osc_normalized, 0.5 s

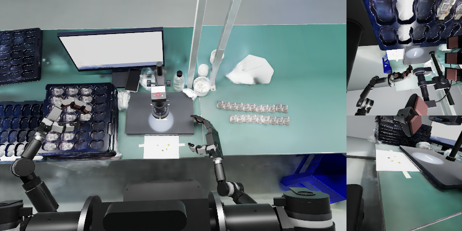R 412 -176 89, 53 75 40, 62 -2 -78, 117, tips -37 85 167, 68 209 226, 67 236 200, 63 256 169. L 459 359 331, 25 -88 40, -61 18 77, 86, tips -26 -96 161, 0 -184 190, -5 -210 167, -5 -228 136. Camera 60 -48 1466, 34 -2 -94, -4 -100 1

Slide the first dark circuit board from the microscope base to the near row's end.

[-0.005, -0.052, 0.004, 0.000, 0.000, 0.000, -1.00, 0.000, 0.000, 0.000, 0.000, 0.000, 0.000, 0.000, 0.000, 0.000, -0.028, 0.010, 0.011, 0.000, 0.000, 0.000, 0.000, 0.000, 0.000, -0.41, 0.000, 0.000, 0.000, 0.000, 0.000, 0.000, 0.000, 0.000, 0.000, 0.000, 0.000, 0.000]
